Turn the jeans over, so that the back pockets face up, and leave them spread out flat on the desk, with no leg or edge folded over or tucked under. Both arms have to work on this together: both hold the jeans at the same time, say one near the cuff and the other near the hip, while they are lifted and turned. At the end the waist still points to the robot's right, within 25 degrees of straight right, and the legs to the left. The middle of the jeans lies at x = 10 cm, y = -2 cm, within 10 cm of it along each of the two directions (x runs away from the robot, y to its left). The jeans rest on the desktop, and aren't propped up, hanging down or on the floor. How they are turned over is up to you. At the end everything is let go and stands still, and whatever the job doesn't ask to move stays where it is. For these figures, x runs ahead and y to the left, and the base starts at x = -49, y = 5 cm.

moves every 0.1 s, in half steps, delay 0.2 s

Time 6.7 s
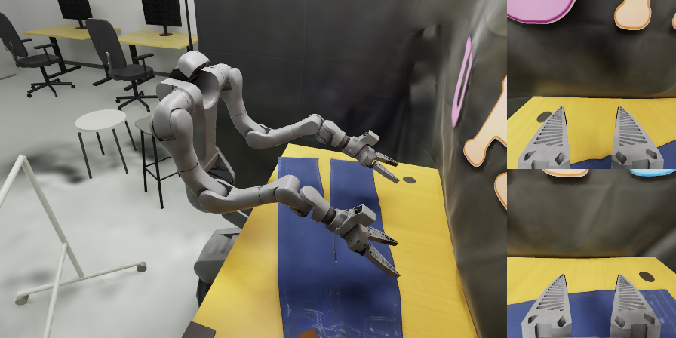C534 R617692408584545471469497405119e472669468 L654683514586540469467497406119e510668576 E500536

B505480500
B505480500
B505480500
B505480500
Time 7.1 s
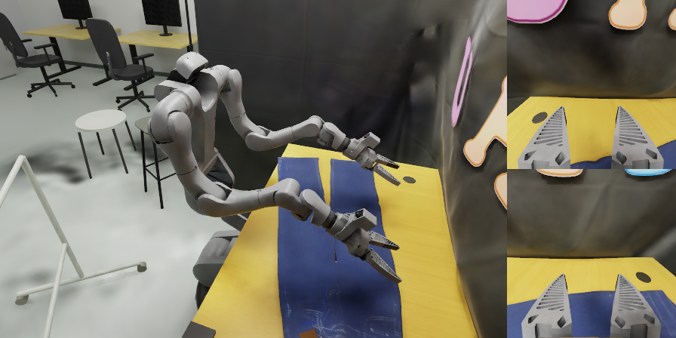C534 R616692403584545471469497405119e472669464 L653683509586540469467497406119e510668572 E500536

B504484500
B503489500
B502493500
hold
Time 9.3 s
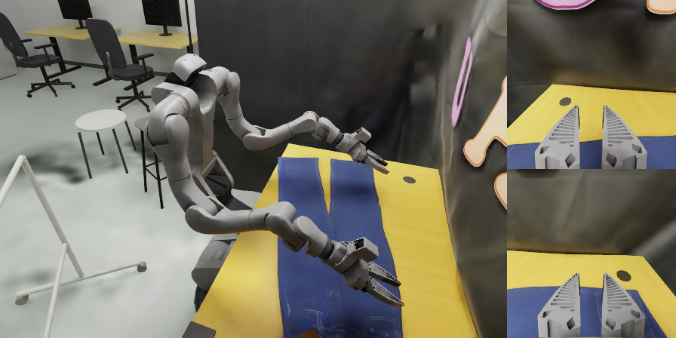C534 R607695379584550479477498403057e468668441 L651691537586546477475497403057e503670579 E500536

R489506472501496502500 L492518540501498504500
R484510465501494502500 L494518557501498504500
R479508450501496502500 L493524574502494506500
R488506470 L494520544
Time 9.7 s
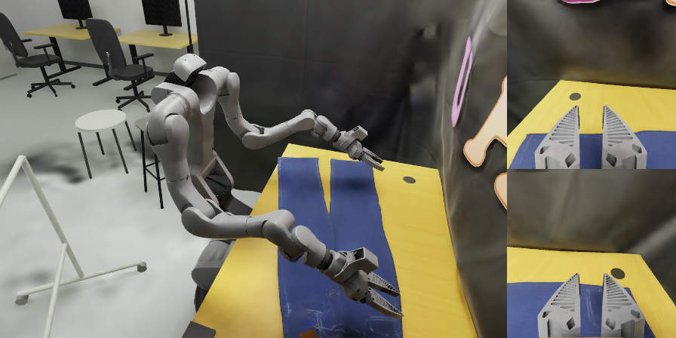C534 R605697372584551481480497402057e467667435 L650694548586548480478498402057e501670583 E500536

R488506470501496502500 L493520542501498504500
R486510465501494502500 L492522558501498504500
R482510451499496504500 L492526572502494506500
R487504468 L495518542
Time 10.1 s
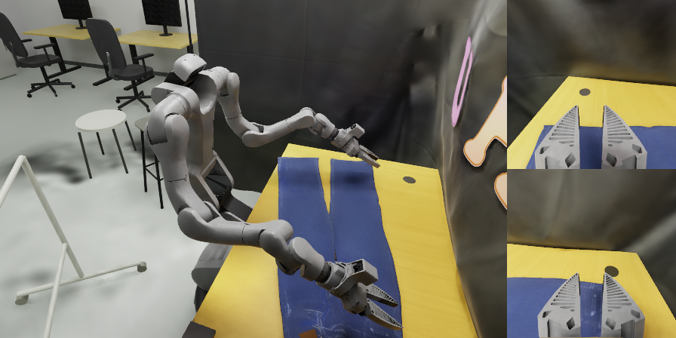C534 R602699365584552484483498402057e466665430 L649697559585550483481498402057e500670588 E500536

R488504470500498500500 L493518542501498504500
R487514466503494501500 L492524558501496504500
R481516456 L492526572502494506500
R488506470 L495518542
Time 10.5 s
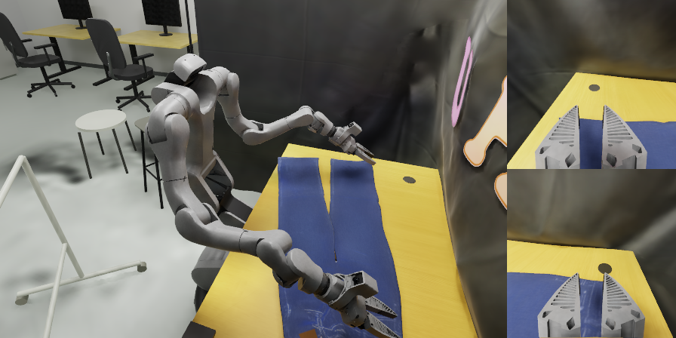C534 R599701359583554486485498401057e465662425 L648701570584552486484499401057e498669592 E500536

R489510474501496502500 L495518542
R488514470 L493520549499498504500
R486512465499496503500 L494520552501496504500
R489512474 L496516537
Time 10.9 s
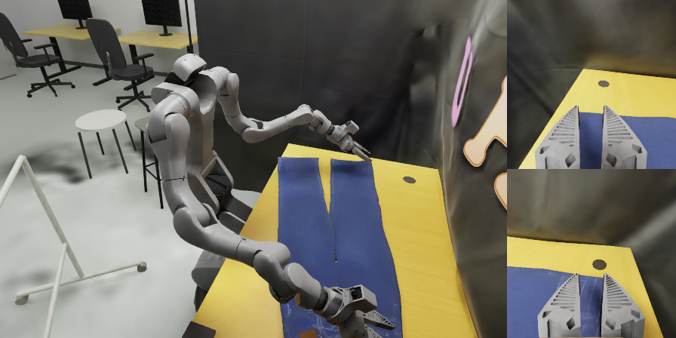C534 R596705352583555489488498401057e466659421 L648704580583554488487499401057e497668596 E500536

R492508475 L495514529501498502500
R494508481 L496512525
R493506485501498502500 L496508520501498502500
R494506489 L497508518
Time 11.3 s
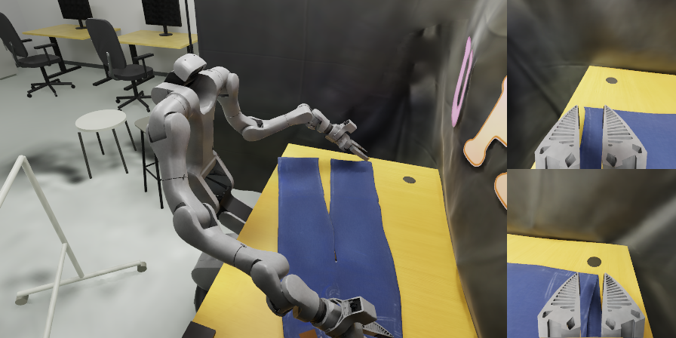C534 R594707347582556490489498401057e467656418 L647707588583555490489499401057e496667598 E500536

R496502487 L497508516
R495504491 L496506514
R495504491 L497506511501498502500
R495506491499498503500 L497506511
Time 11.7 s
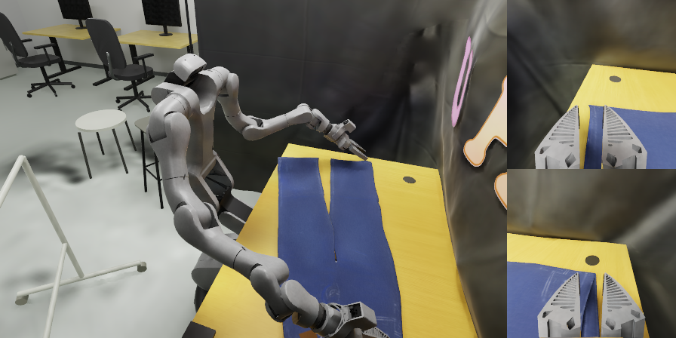C534 R594708345582556491490499401057e468655416 L647708591582556491490500401057e496666600 E500536

R496504493 L497504511
R497500492 L499502509
L499502503
hold
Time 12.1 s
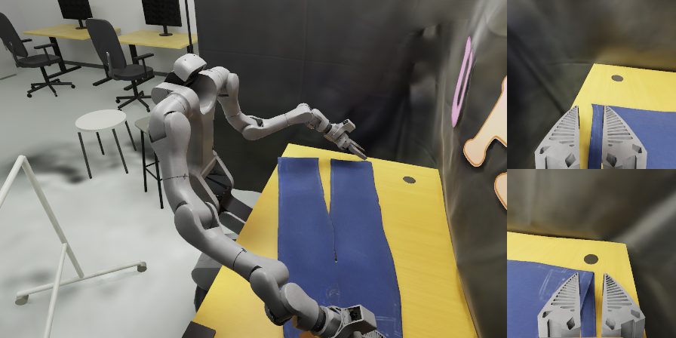C534 R593709344582557492491499400057e469654416 L647709593582556492491500400057e496666600 E500536

hold
hold
R502504499500500500479 L502504499498500501479
R506506498500498500479 L503508497498500501479
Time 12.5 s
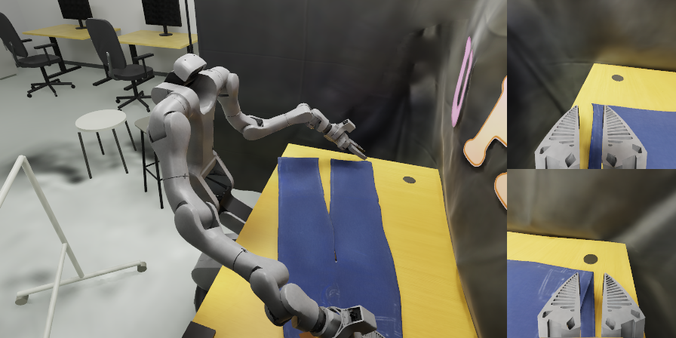C534 R593709344582557491491498400057e469653416 L647709593582557492491500400057e496666600 E500536

R508506499500498500491 L505506496500500500492
R510504499 L506506494
R510506499 L508508493
R511508501 L507508496
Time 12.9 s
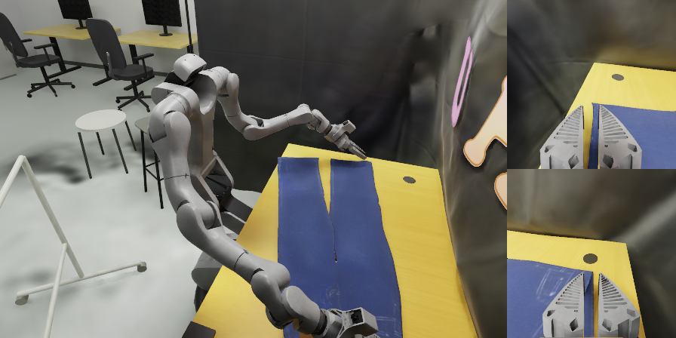C534 R594710343582557492492498400034e470652415 L647710593582557492491499400035e497666600 E500536

R511508501 L505508496
R513508500 L507508496
R511506501 L507508496
R511504503 L508506497
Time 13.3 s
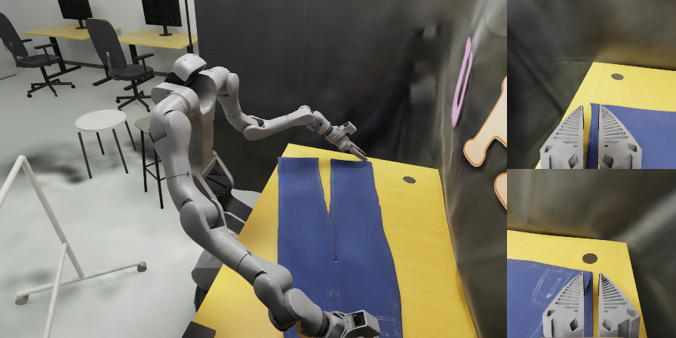C534 R595712343582557492492498400034e473651415 L648712592582557492490499400035e497666599 E500536

R511508501 L507508496
R511506501 L505508496
R509504501 L504508499
R505506503 L503508501
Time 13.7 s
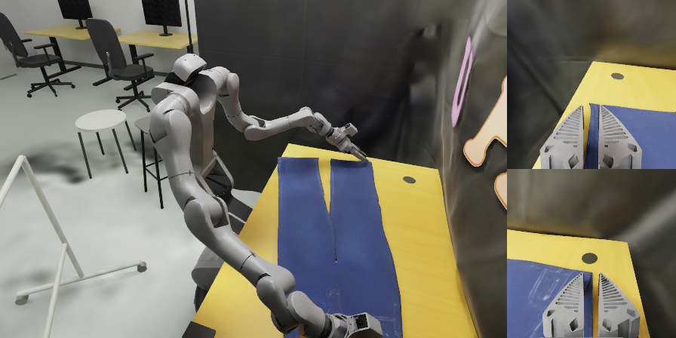C534 R597714342582557492492498400034e476648416 L650714591582557492490499400035e498666599 E500536

R503510501 L500508500
R503510501 L500508500
R503508501 L500512500
R503508501 L498512501
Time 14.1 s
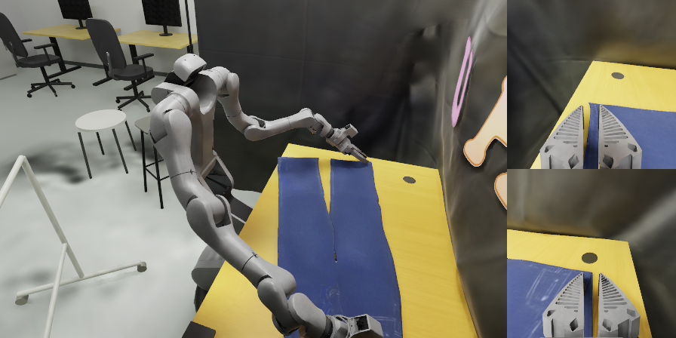C534 R597715342582557492492498400034e478647416 L650715591582557492490499400035e499666598 E500536

R503510501 L498512501
R503510503 L498512501
R500500500 L500500500
R500500500 L500500500
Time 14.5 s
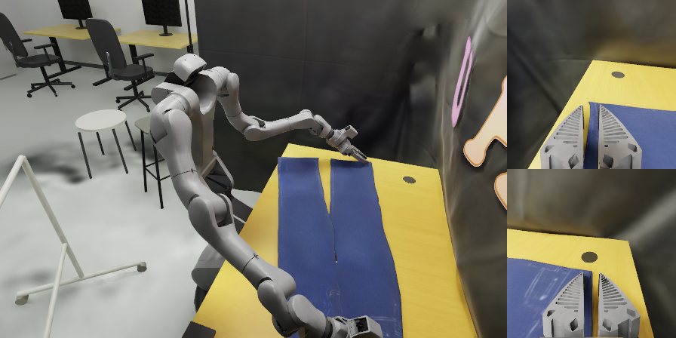C534 R598716342582557492492498400035e479646416 L650716591582556491490499400035e499666598 E500536

hold
hold
hold
hold
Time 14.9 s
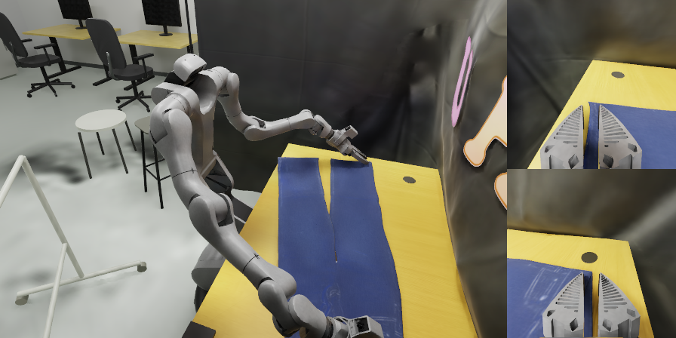C534 R598716342582557492492498400035e480645416 L650716591582556491490499400035e499666598 E500536

R498502501500500500495 L499502503500500500495
R503504501500500500495 L501502502500500500495
R502504499500500500494 L501502502500500500494
R500502500500500500494 L500500500500500500494
R500502500500500500494 L500500500500500500494
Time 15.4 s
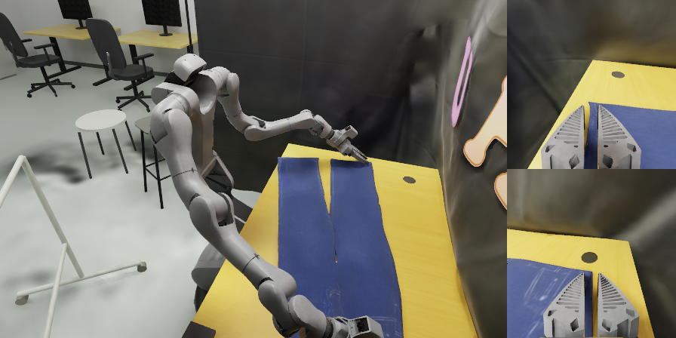C534 R598716342582557492492498400030e480645416 L650717591582557492491499400030e499666598 E500536

R498502501500500500494 L500500500500500500494
R498502501500500500494 L500500500500500500494
R498504501500500500494 L500500500500500500494
R497504499500500500494 L500500500500500500494
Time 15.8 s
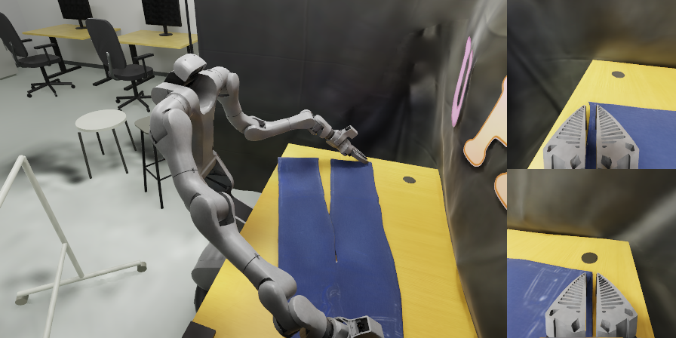C534 R598716342582556492492498400021e481644416 L650717591582557492491499400021e499666598 E500536

R497502499500500500494 L500500500500500500494
R500500500501502502494 L500500500500500500494
R500500500501502502495 L498500501500500500495
R499502498500500500495 L500500500500500500495
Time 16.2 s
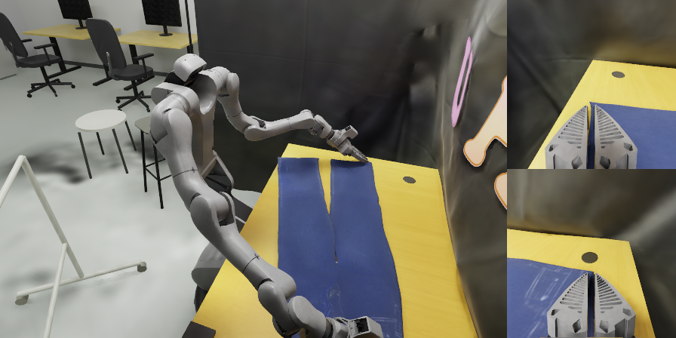C534 R598716342582556492492498400012e481644416 L650717591582557492491499400013e499666598 E500536

R499502498500500500495 L499500498500500500495
R500500500500500500495 L499500498500500500495
R500500500500500500495 L500500500500500500495
R500500500500500500507 L500500500500500500507
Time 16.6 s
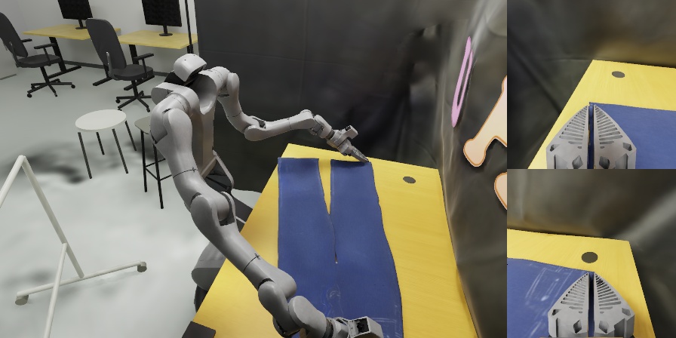C534 R598717342582556493492498400008e481644416 L650717591582557492491499400009e499666598 E500536

L502502499
R502500499
hold
hold
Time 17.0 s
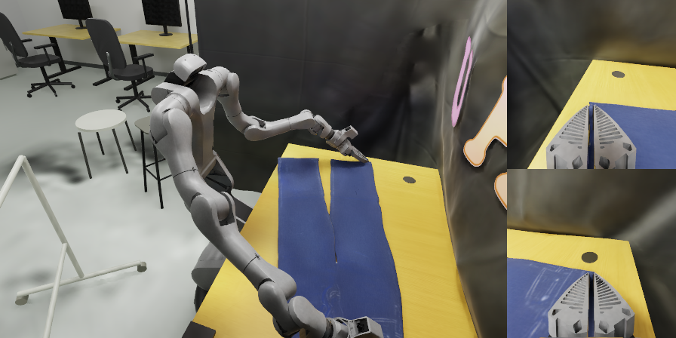C534 R598717342582556492492498400009e481644416 L651717591582557492491499400009e499666598 E500536

hold
hold
L503500501
hold
L500500500
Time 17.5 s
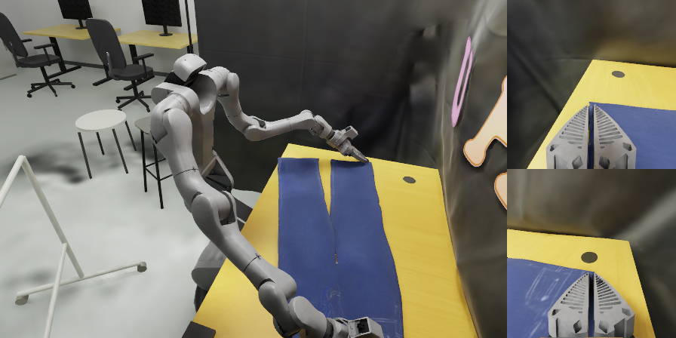C534 R598717342582556492492498400009e482643416 L651717591582557492490499400009e499666598 E500536

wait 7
R502482499 L508476497
R506464498500502500500 L513452496
R509442497499506496500 L528416489499504496500
R511428496500506494500 L535394486498506494500
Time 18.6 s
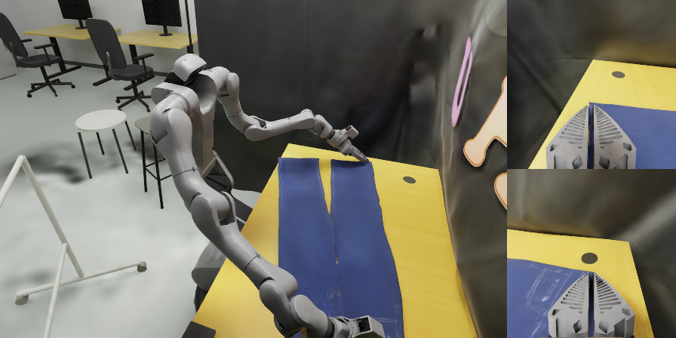C534 R599715342582557492492498400009e481644416 L651715591582557492491499400009e500665598 E500536

R509424497500504494500 L542382486497506492500
R512418492500506494500 L546380485499506492500
R516418491498506494500 L548382486499506492500
R518418490497506492500 L551382487499506492500
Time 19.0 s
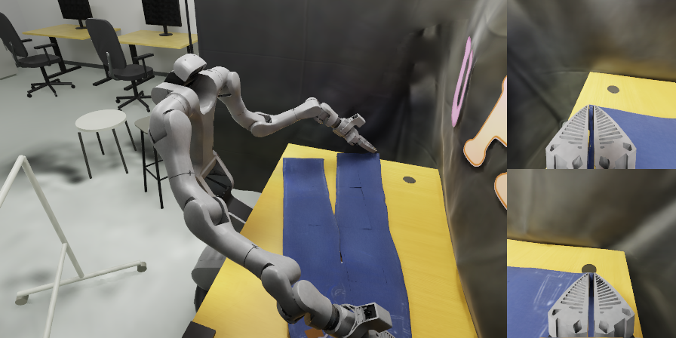C534 R601701342583554489488498401009e476648416 L657697588583555489487499401009e508660599 E500536

R519416487499508490500 L555386488499506490500
R522418489499508490500 L559388487497506491500
R525422492499508490500 L563390486497506491500
R527418491499508490500 L565388487498506488500
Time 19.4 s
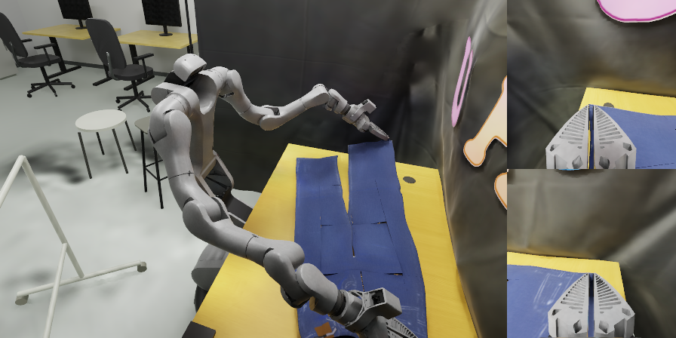C534 R604687340585551485484497401009e476648415 L667676584585551484482499402009e518651600 E500536

R527416491498508488500 L565386487497506486500
R527414491498508488500 L563386487496506489500
R523416492498508488500 L559382489496506489500
R523414492498508488500 L558378489496506489500
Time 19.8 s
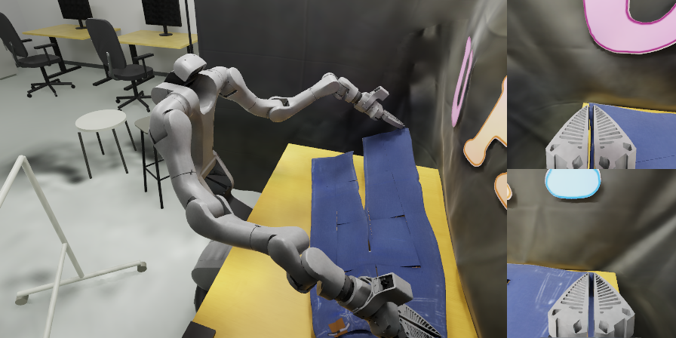C534 R608675338586546480479497402009e478647416 L678660580586546480478499403009e527641600 E500536

R521414493498508488500 L554378491498506488500
R522410495499506490500 L551374494498506488500
R520410496497506491500 L547372495496504489500
R520408496496506489500 L543372496496504489500
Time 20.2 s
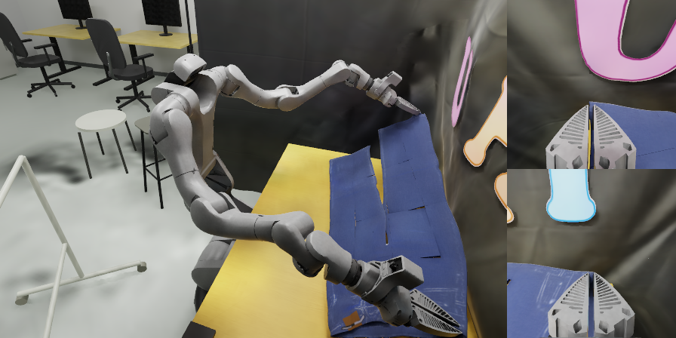C534 R612660337588540474473498404009e481645417 L688641575587541474472499404009e536627599 E500536

R518410496496506489500 L540370495496504489500
R515408493497506491500 L539368496496504489500
R511422494497504492500 L530388496496502489500
R508436493497504492500 L522410495495502491500
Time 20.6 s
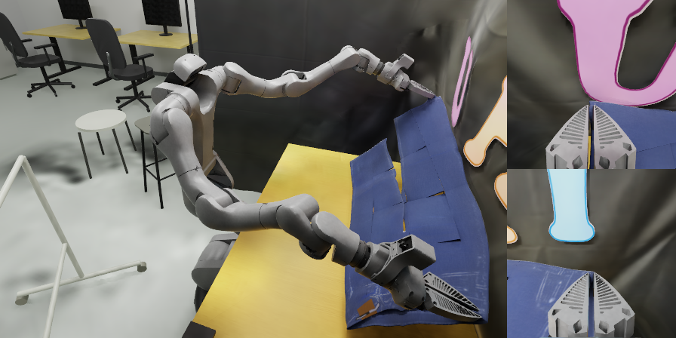C534 R616643337589534470469498405009e486641418 L698617572589535470468499405009e543607596 E500536

R504464494 L511450496
R501482497 L504470499
R499488496 L499486498
R499488496 L499492498
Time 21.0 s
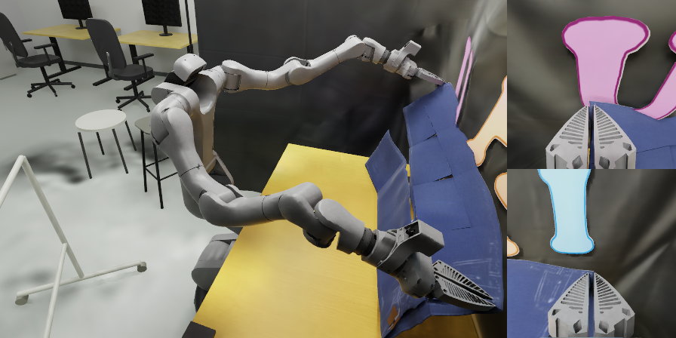C534 R617634336590531468467498406009e488638418 L702605572590531468467499406009e544595593 E500536

R499490498 L499494498
R499490498 L499496498
R499492498 L499496498
R499494498 L500496500
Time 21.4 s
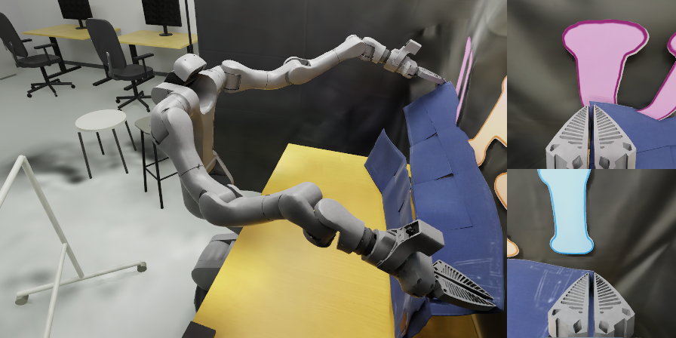C534 R617634336590531468467498406009e488638418 L702604572590531468467499406009e544594593 E500536

R499496498
hold
hold
hold
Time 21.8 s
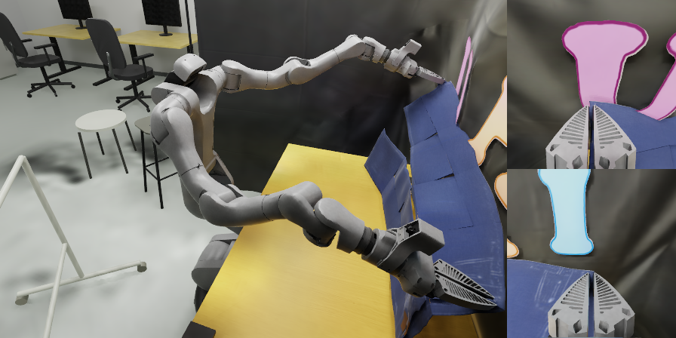C534 R617633336590530468467498406009e488638418 L702604572590530468467498406009e544594593 E500536

hold
hold
hold
hold
hold
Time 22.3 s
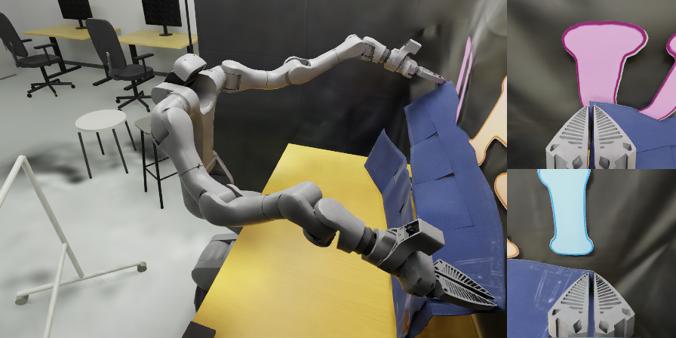C534 R617633336590530468467498406009e488638418 L702603572590530468467499406009e544594593 E500536

R475498508503498508500 L475496508504500505500
R453496516506498517500 L451494516506500511500
R440494522506500517500 L437498527506498513500
R434492524504500513500 L432502531506498513500
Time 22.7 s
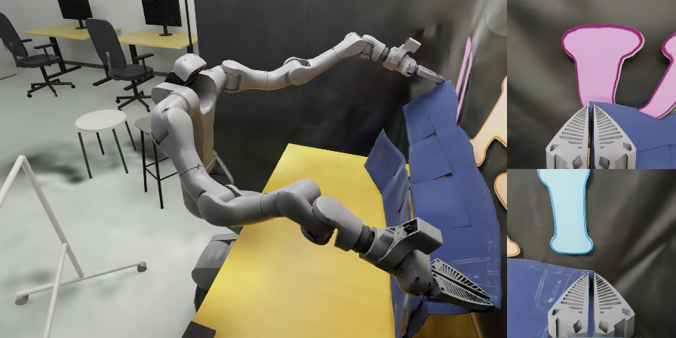C534 R614633336589534468467498406009e487638417 L699602572589532468466499406009e544596595 E500536

R431498527504498513500 L430502532504498511500
R456504519503498509500 L454504521503500508500
R457504516 L454504521
R442506523 L441502524500498500500
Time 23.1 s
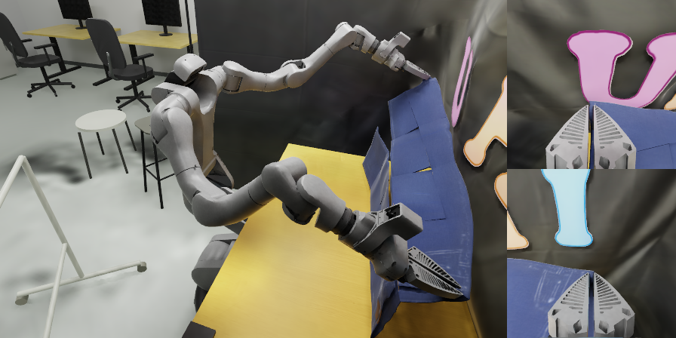C534 R602631340585543469467497406009e483638412 L686601577586540469467499406009e541600601 E500536

R431510527500500500500 L430506532
R451518512 L456516519
R442516511497502497500e431538489 L455514517501500496500
R432510518494500489500 L439506518496502489500
